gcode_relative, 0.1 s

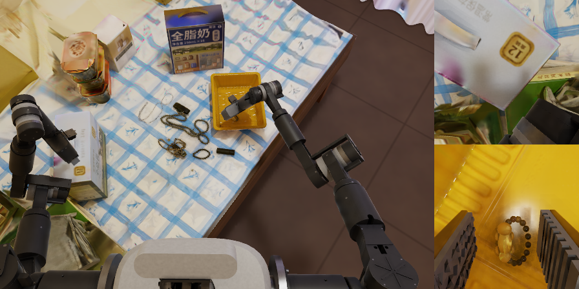R 733 -106 54, 32 22 -92, 57 -82 0, 32. L 419 425 324, 0 1 -100, -70 -71 0, 80. Camera -31 -48 1345, 43 1 -90, 1 -100 0

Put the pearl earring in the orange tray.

T1 G91 G1 X-0.6 Y11.2 Z19.2 A0.1 B-0.3 C0.3 S32.2
